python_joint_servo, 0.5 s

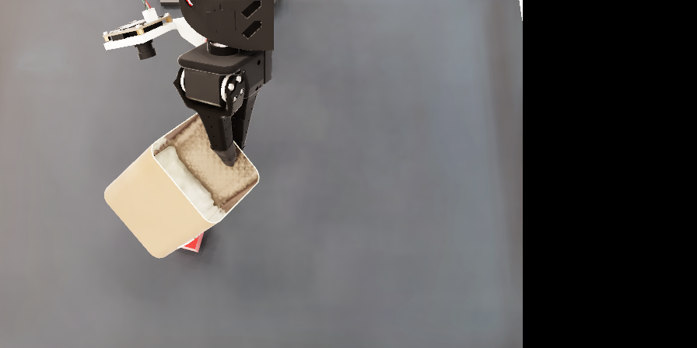R joints -2 -43 39 52 -27, 216 0 135, 68 0 -73, -64 48 -60, 2. Camera 334 28 551, -24 1 -97, 0 100 1
arm.servo_j([-0.029, -0.756, 0.677, 0.911, -0.469])
arm.gripper.move(0.002)

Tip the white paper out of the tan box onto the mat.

arm.servo_j([-0.283, -1.026, 1.001, 0.855, 0.341])
arm.gripper.move(0.000)
